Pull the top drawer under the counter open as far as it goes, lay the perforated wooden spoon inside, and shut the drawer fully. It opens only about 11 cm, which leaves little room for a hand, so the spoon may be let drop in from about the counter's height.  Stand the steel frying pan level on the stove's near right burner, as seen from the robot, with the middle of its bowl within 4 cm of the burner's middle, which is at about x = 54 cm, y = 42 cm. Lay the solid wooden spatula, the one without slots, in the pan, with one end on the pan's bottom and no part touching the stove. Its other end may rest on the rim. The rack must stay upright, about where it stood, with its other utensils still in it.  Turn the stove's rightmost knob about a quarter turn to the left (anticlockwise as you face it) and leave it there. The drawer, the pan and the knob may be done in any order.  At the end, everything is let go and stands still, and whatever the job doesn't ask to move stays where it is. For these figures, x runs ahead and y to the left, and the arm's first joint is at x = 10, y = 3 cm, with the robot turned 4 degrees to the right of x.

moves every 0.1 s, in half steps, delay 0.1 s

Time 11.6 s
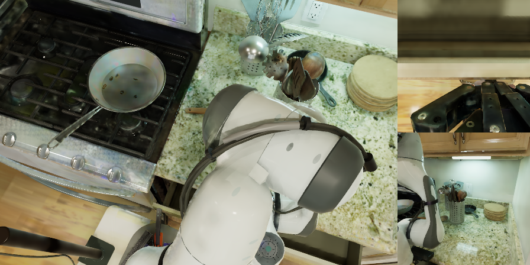C565 R540771271504600508595499468000e526602291

R489502468493502504500
R489502468493502504500
R489502468493502504500
R489502468493502504500
R489502468493502504500
R489502468493502504500
R489502468493502504500
R489502468493502504500
R489502468493502504500
R489502468493502504500
R492490479494502505500
R497478489495502503500
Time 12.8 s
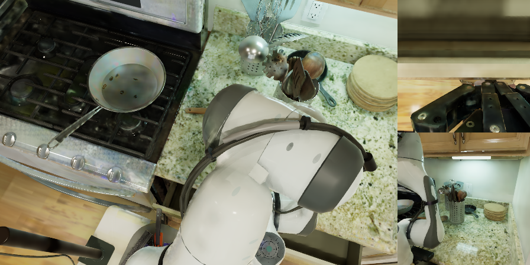C565 R540771270503600508595499468000e526602291

R498452491
R500426494498500501500
R512388510506492493500
R528356527518486487500
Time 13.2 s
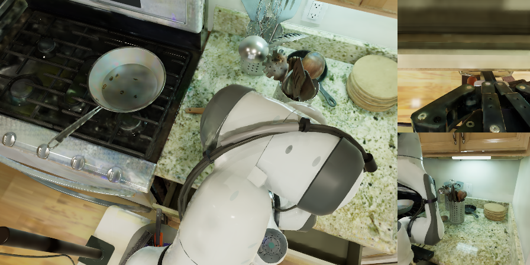C565 R540768268502600504595499469000e524599288

R539350545527478479500
R546356555535472473500
R547376562536464469500
R542396562534460468500
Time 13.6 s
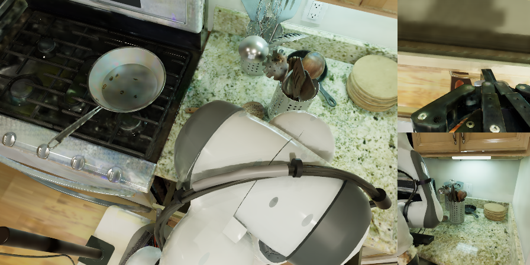C565 R546752274509599512598493481000e517586272

R534414570531456472500
R527428579528452475500
R516440588524450482500
R509448592521446485500
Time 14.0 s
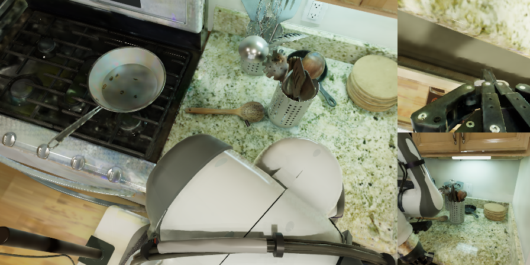C565 R552742284517595528598482501000e510580259

R494456598514444494500
R484462604511446499500
R482470582508462502500
R478474583503464503514
